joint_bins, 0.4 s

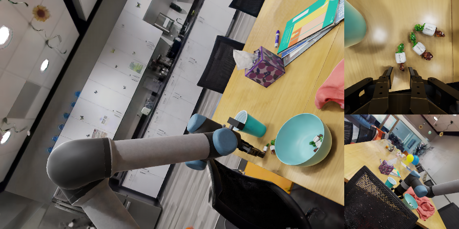R joints -188 -59 120 -151 -90 34, 521 58 31, 0 0 -100, -68 -74 0, 26. Camera 74 -546 568, 57 79 -21, 23 -40 -89

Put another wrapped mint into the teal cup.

128 122 128 134 128 128 78
